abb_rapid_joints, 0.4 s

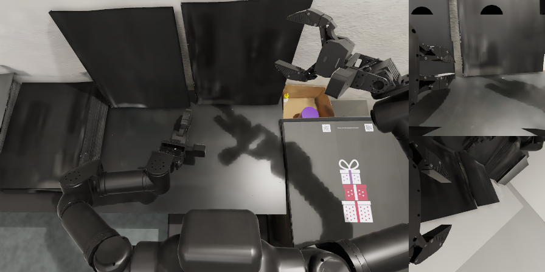R joints 90 -104 -113 -108 -38 -1 42, 550 -157 521, 56 78 -27, 56 -11 82, 107. L joints 126 128 84 -129 -12 69 10, 512 120 72, 92 -17 -36, -36 7 -93, 30. Camera 145 -7 1083, 26 6 -96, 1 -100 -6
T_ROB_R: MoveAbsJ [90.2,-104.2,-112.7,-107.7,-38.1,-1.3,41.7], vmax, fine, tool0;
T_ROB_R: g_MoveTo 107.5;
T_ROB_L: MoveAbsJ [125.6,127.9,84.4,-128.6,-12.5,68.6,10.0], vmax, fine, tool0;
T_ROB_L: g_MoveTo 29.6;

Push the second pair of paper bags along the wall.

T_ROB_R: g_MoveTo 107.6;
T_ROB_L: MoveAbsJ [129.5,113.6,77.0,-142.2,-24.5,64.1,23.5], vmax, fine, tool0;
T_ROB_L: g_MoveTo 93.8;
